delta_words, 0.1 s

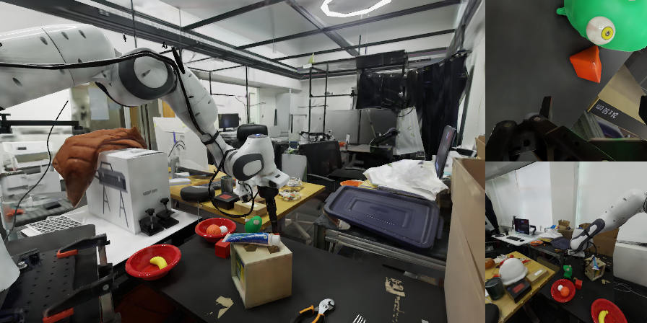R 113 398 859, 18 97 18, 3 -19 98, 87. Camera 519, 0 19 98, 100 2 0

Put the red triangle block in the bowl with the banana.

R left 1 down 2 away 10 tipnear 1 ccw 5 tipright 2 open 1
